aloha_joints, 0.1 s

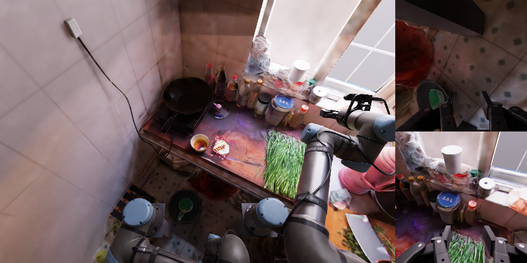R joints -118 -64 -120 -40 106 -15, 380 -553 1141, 75 -9 -66, -11 -99 1, 53. L joints -197 -174 -106 -3 119 -23, -127 -104 302, 50 1 -87, -87 -3 -50, 44. Camera -157 40 1809, 54 -1 -84, 0 -100 1
[-3.443, -3.033, -1.844, -0.050, 2.070, -0.398, 0.51, -2.059, -1.123, -2.089, -0.706, 1.858, -0.264, 0.61]

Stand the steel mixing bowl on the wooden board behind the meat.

[-3.459, -3.248, -1.756, 0.078, 2.070, -0.398, 0.51, -2.059, -1.123, -2.089, -0.706, 1.858, -0.264, 0.60]
